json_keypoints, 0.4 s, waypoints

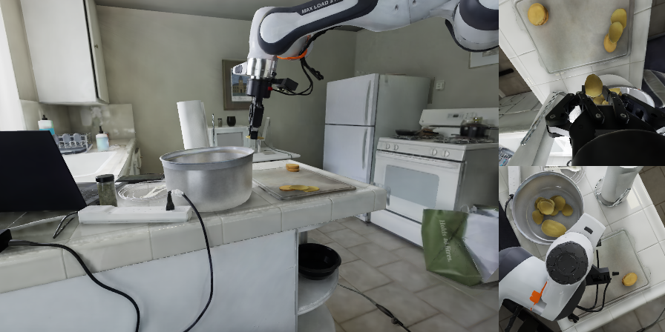R 759 100 173, 16 4 -99, -74 67 -9, 45. Camera 219 692 243, 67 -71 -21, -73 -68 -3
{"arm": {"points": [739.9, 95.0, 291.7, 782.6, 78.7, 176.1, 734.8, 122.1, 170.5]}}

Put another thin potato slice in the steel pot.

{"arm": {"points": [754.7, 200.0, 287.0, 802.9, 191.0, 174.1, 763.6, 229.1, 167.7]}}
